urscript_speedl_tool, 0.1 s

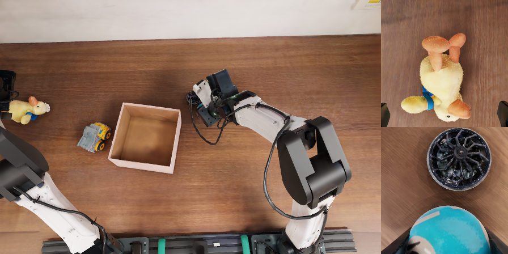R 50 759 358, -33 88 35, 73 1 68, 52. L -556 656 343, -41 90 15, -4 -18 98, 92. Camera 788, 0 93 37, 100 0 0

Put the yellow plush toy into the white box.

speedl(in_tool([0.000, 0.000, 0.000, 0.00, 0.00, 0.00]), a=5) # right
rq_move(139) # right
speedl(in_tool([0.004, 0.001, -0.001, 0.01, 0.03, 0.03]), a=5) # left
rq_move(1) # left
